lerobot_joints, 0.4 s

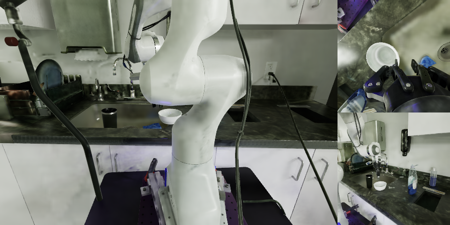R joints 7 3 8 -138 -8 133 59, 447 94 77, -10 -13 -99, 63 76 -16, 44. Camera -390 86 359, 93 -6 -36, -6 -100 0
{"j1.pos": 6.6, "j2.pos": 2.6, "j3.pos": 7.6, "j4.pos": -138.2, "j5.pos": -8.1, "j6.pos": 133.5, "j7.pos": 59.0, "grip.pos": 50}

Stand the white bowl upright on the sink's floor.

{"j1.pos": 5.9, "j2.pos": 0.2, "j3.pos": 7.4, "j4.pos": -139.7, "j5.pos": -8.6, "j6.pos": 132.5, "j7.pos": 53.3, "grip.pos": 50}
